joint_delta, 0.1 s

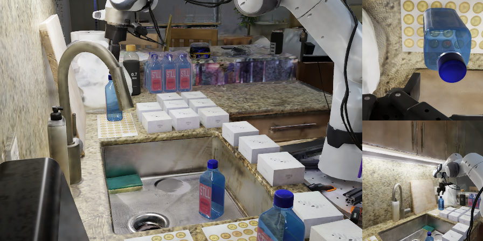R joints -37 44 -18 -63 20 112 -44, 544 -570 183, 16 -3 -99, 18 98 0, 72. Camera 875 772 459, -39 -87 -32, -91 41 0

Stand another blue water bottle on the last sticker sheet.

R555425488398481517530501
